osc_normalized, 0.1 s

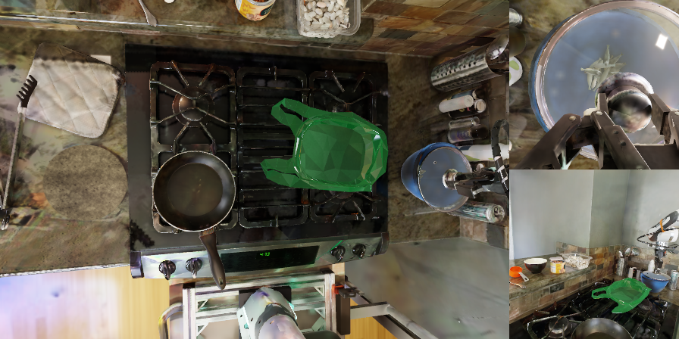R 411 -498 161, -2 0 -100, -43 90 1, 44. Camera 452 209 770, -1 -21 -98, 0 -98 21

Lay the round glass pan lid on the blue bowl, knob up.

[-0.001, 0.003, -0.011, 0.000, 0.000, 0.000, 0.91]
